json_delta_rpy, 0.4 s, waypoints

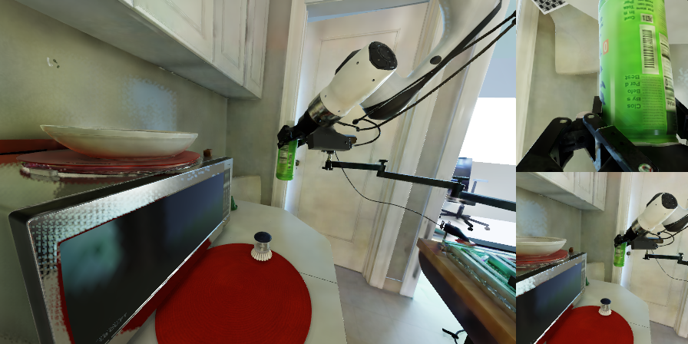R 583 -231 368, 58 -58 -57, 71 70 0, 64. Camera 478 391 400, 31 -93 -21, -94 -33 7

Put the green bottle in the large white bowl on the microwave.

{"arm": {"position": {"x": 60.2, "y": 92.4, "z": 105.1}, "rotation": {"roll": -0.1, "pitch": 0.1, "yaw": 12.6}, "grip": 0.27}}
